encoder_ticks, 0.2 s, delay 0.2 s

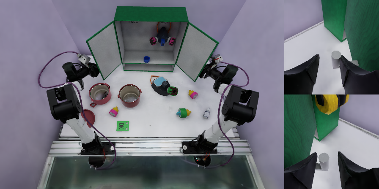R joints -22 104 57 40 -59 -7, 480 -344 168, 80 60 -8, 60 -80 2, 40. L joints 20 109 63 38 59 8, 500 332 169, 77 -64 -8, -64 -77 -2, 39. Camera -107 37 850, 49 0 -87, -1 -100 0
1793,3237,2701,2508,1381,1963,40,2273,3285,2766,2481,2723,2140,39

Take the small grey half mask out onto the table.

1786,3230,2686,2509,1374,1965,40,2269,3281,2761,2481,2732,2135,40
